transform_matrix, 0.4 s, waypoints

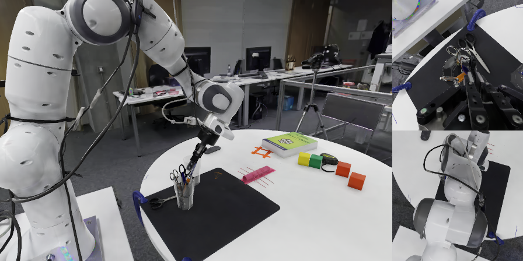R 431 67 150, -56 7 -83, 54 79 -29, 8. Camera 132 -586 579, 42 83 -37, 89 -46 -3
matrix: -0.631 0.539 -0.558 0.431 0.609 0.789 0.073 0.067 0.480 -0.294 -0.826 0.150; gripper: 0.008

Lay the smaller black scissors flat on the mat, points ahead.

matrix: -0.624 0.539 -0.566 0.438 0.612 0.787 0.076 0.078 0.487 -0.299 -0.821 0.293; gripper: 0.000
